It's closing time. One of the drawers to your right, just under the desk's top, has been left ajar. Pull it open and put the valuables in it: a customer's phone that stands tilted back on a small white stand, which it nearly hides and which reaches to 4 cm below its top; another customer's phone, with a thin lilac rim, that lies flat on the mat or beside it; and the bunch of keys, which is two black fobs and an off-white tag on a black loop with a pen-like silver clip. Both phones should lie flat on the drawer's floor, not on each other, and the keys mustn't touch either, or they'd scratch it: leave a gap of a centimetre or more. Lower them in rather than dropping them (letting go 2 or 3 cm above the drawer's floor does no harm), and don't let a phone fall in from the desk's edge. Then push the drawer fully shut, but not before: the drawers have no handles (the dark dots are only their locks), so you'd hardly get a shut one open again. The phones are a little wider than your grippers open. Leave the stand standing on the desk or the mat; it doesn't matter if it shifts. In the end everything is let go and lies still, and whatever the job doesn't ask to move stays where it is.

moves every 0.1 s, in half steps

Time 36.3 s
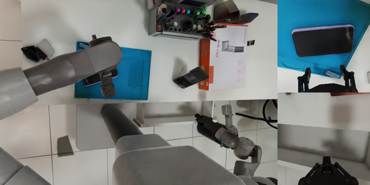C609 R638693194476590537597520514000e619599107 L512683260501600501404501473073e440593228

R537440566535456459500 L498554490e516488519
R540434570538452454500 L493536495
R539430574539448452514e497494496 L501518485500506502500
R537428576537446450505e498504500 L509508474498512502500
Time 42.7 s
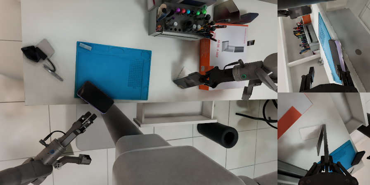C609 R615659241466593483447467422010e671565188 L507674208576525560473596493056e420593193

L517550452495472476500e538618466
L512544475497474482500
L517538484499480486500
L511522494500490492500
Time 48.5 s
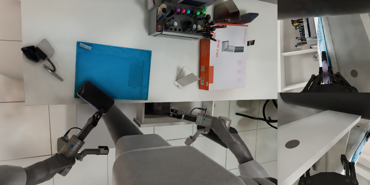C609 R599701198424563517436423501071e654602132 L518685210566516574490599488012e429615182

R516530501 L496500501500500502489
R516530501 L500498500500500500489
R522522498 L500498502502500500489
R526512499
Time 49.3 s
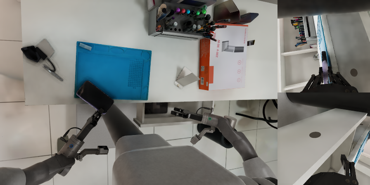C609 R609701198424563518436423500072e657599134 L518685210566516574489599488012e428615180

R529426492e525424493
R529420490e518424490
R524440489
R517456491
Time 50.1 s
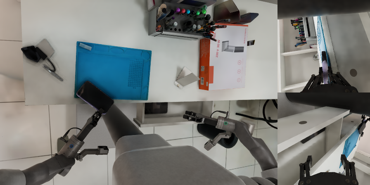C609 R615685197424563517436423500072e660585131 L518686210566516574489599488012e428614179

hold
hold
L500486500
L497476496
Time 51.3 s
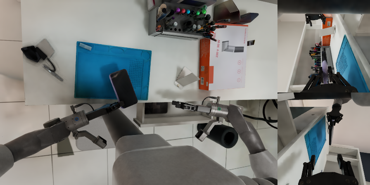C609 R587663217404523518477403503053e660601142 L539667219596500527502600492012e425606191

R428454561497498527493e505542558 L581440541508542486490
R439464551498496521500 L573448539506536491490
R449472542499496516500 L561458529505530495490
R457476539500498512500e495530540 L550462525507526495490
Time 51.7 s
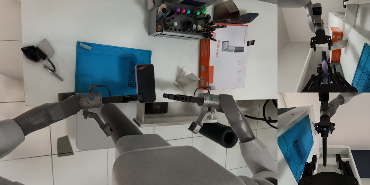C609 R574656226402509515492400505048e659610150 L553658224600494501506600494012e429610200

R478488525e506508529 L527478515503514495490
R497500507 L510492510
R502504502
hold
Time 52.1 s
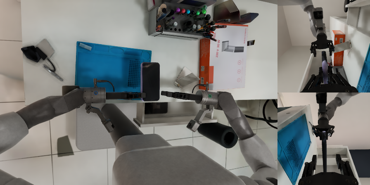C609 R573655228401508515493400505048e660611153 L555657226600493497507600495012e431611203

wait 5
R493500503
R487502507
R472502512500496502484
R460504514498496502484e498516533
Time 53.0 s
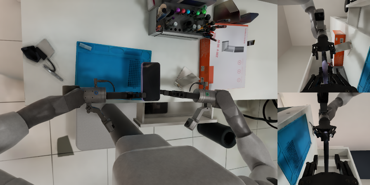C609 R569656230401507514493400505038e659613155 L555656226600493497507600495012e431611203

R460502514500498500480e502508532
R467504506500498498488
R474498505500498502489
R480498502500498502494
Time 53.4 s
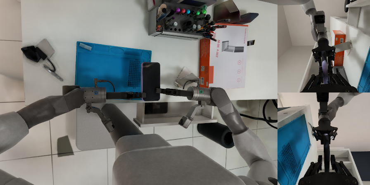C609 R563656231401508513493400505021e658616159 L555656226600493497507600495012e431611203

R490500502500500500479e506496509
R496498501500500500481e507492507
R500498498500500500489
R500498498500500500489
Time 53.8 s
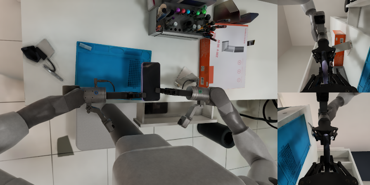C609 R562656232401508513493400505012e659615160 L555656226600493497507600495012e431611203

R500500498500500500489
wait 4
L498500500500500500533
L498500500500500500533
L500502500500500502526
L500502500500500502508
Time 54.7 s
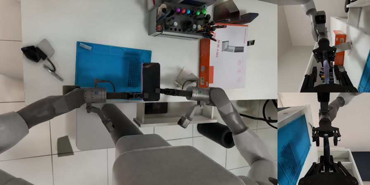C609 R562657231401508513493400505012e659615160 L555656226600492497507600495043e431611203

hold
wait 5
L474504505496498503508
L447508512491494506508
R531494492495500497490 L442518536473484519514
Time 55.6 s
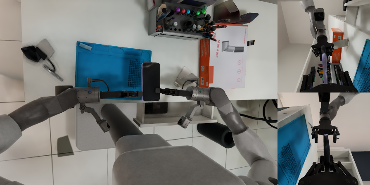C609 R562657231401508513493400505012e659615160 L550657228600495499505600492050e429608201

R562490484489500494490 L449524553457476531511
R592496468475502485490e564380506 L460522557456474533511
R609498452461506477490e572328527 L470520557454472533506
R601510442458504473490 L472516556456470533507
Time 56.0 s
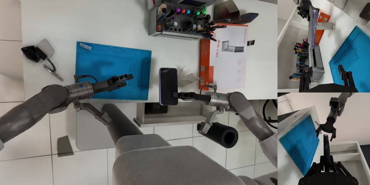C609 R582654226403520515484405527012e670588165 L540664242595527519485587452065e423597197

R584514439457502478490 L468516555456470533505
R585518424451506479490 L462514554454468535506
R596526406446508474490 L458510555456466537500
R600530397444512474490 L459504553459466539500
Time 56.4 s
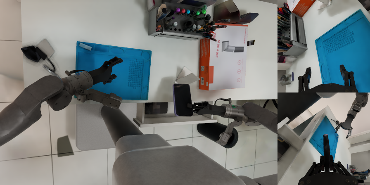C609 R598656213408536512476420555012e670555188 L532669252579556525481562424071e421592196

R593524404449518479490e482450514 L461500548459466539500
R576526410458518484490e494478491 L464494544462468536500e517518535
R565526424465516486490 L461494542464470537500e526526550
R550546443471514487490 L449496541463468540500
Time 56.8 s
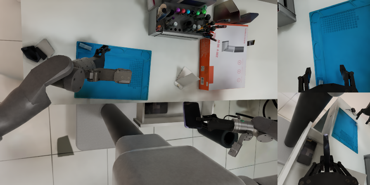C609 R615662195415551510478447582012e668550189 L520671260547586517490525404071e425594205

R540568455475512487490 L435498543462468544500
R525580483486512491490e526556454 L406502543466468545500
R518586507496510491490e527568440 L383508539472470546500
R511586526506504491490 L366514524481472540500
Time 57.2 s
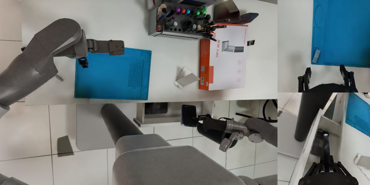C609 R620679192420559512480456587012e672561181 L499672267514599502509500400071e430591216

R510584533512498489490 L366514514490476533500
R509572527520486490490 L365512500495480525500
R509560525526476489490 L375508496498484521500
R507544527528474488490 L390504491499486516500
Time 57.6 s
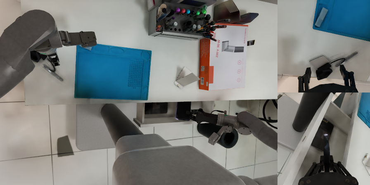C609 R621692195423563511468447579012e674573171 L476674267498600499521500402071e426586212

R505530526529474490490 L406500490498488513500
R504522520529474492490 L425498490498492509500
R505522517531476492490 L437496492498494509500
R505522513531478492490 L464498495497496505500e495478495
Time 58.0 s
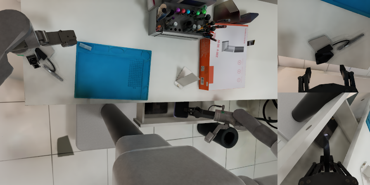C609 R622698199425566510450435558012e673579167 L460673265491600498527500404071e423583206

R502522512531478492490 L487500498e499480504
R502524510533478492490 L493500503
R502524510533480494490
R503528506531480492490
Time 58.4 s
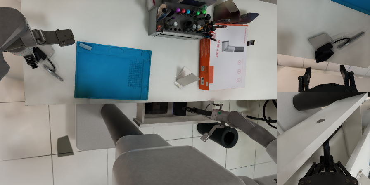C609 R622703200427567513439427532012e672583164 L458673265491599497528499404071e423581206

R502532502529478490490
R500528500523480491490
R500524502519484492490
R502518502515488493490 Le501484506
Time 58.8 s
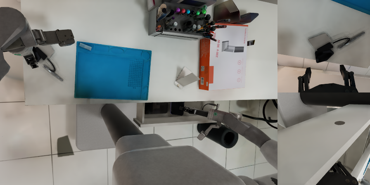C609 R622709200429569515431428509012e671588161 L458673265490599497528499404071e423581206

R502514502511492494490 Le501482506
R502508502506496497490 L496498503
hold
hold
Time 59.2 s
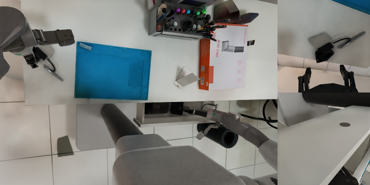C609 R622710200430570515430429503012e671589161 L458673265490599497528499404071e423579207

hold
hold
hold
hold
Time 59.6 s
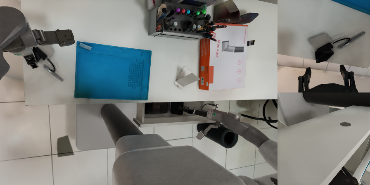C609 R622711200430570515430429503012e671589161 L458673265490599497528499404071e423579207

hold
R500500500500500500540 L500510498
R500500500500500500540 L498522498
R500500500500500500540 L497546493500498500500
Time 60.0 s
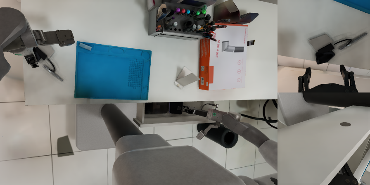C609 R622711200430570515430429503040e671589161 L458675266490600497528500404071e423579207

R500500500500500500533 L494564491
R502500500500500500520 L496562491
R502500500500500500509 L497552493498498500500
L497536494
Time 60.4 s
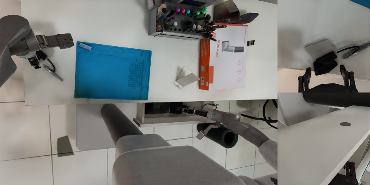C609 R622711200430570515430429503072e671589161 L457687265490599497529500404071e424583209

L497526496
R504500499 L500512498500500500460
R508498498 L500504498500500500460
R517496495 L500502500500500500460
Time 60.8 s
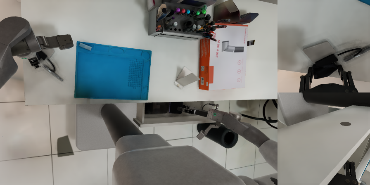C609 R623710200430570516430429503072e671588161 L457689264490599497529500404061e425584210

R525496493 L502502500500500500460
R533484490 L502500498500500500460
R535470489 L500500498
R538450486
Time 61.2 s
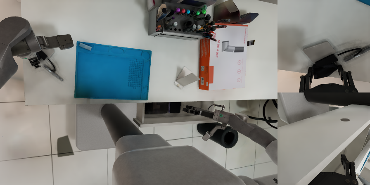C609 R629707199430570516430429503072e672584163 L457689264490599497529500404061e425584210

R536434487
R535420483
R533412481
R525428483496496499500
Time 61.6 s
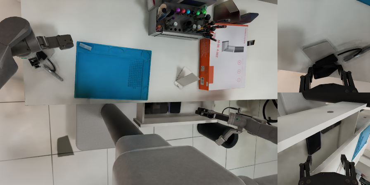C609 R637688199430569517430429503072e672563180 L457689264490599497529500404061e425584210

R519446484
R509472492
R504492497
hold
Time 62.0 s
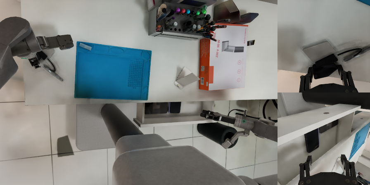C609 R638683197430570515430429503072e671557185 L457689264490599497529500404061e425584210

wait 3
L510474498500508500490
L520448496500518498490
L545452499500540498490
L562472496502558498490
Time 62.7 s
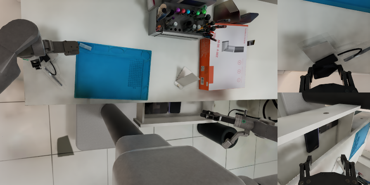C609 R638683197430570515430429503072e671557185 L462682263490599499508500400061e424581209

L575486489499566496490
L575492485500568498490
L577492485500568498490
L578492483498568498490
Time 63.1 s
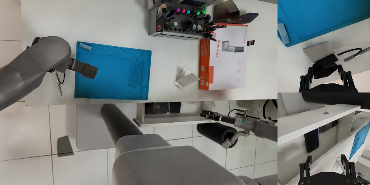C609 R638683197430570515430429503072e671557185 L478681260492600503459499409061e426580214

L577492485500570498490
L578494483500572498490
L577496479500572498490
L579496478502572498490
